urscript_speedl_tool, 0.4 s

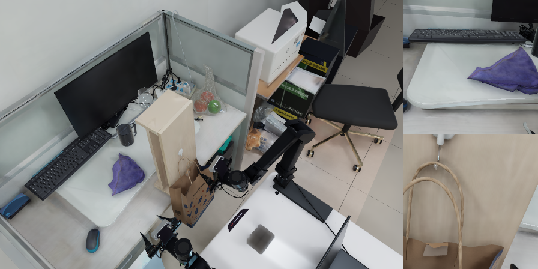R 32 1112 676, -81 20 54, 54 -10 84, 66. L -180 1134 427, -77 6 64, 64 -3 77, 88. Camera 1330, 1 79 61, 100 -1 0

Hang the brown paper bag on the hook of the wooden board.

speedl(in_tool([0.036, 0.001, -0.039, 0.00, 0.00, 0.00]), a=5) # right
rq_move(0) # right
speedl(in_tool([0.000, 0.000, 0.000, 0.00, 0.00, 0.00]), a=5) # left
rq_move(0) # left
